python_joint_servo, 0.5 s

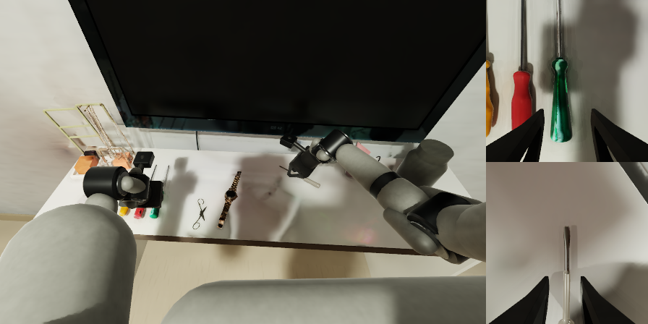R joints -24 16 -25 -73 -12 43 -47, 611 -121 13, 27 37 -89, 78 -62 -2, 27. L joints 15 29 15 -128 30 79 -1, 472 306 66, 49 -3 -87, -3 -100 1, 41. Torso joints 635. Base. Camera 63 61 628, 70 -1 -72, -2 -100 0
right.servo_j([-0.417, 0.277, -0.437, -1.268, -0.205, 0.746, -0.818])
right.gripper.move(0.027)
left.servo_j([0.258, 0.509, 0.260, -2.242, 0.519, 1.371, -0.010])
left.gripper.move(0.041)
torso.move(0.635)
base.move(0.000, 0.000, 0.000)

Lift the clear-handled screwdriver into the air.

right.servo_j([-0.418, 0.270, -0.427, -1.253, -0.203, 0.733, -0.807])
right.gripper.move(0.000)
left.servo_j([0.258, 0.513, 0.260, -2.242, 0.517, 1.364, -0.010])
left.gripper.move(0.042)
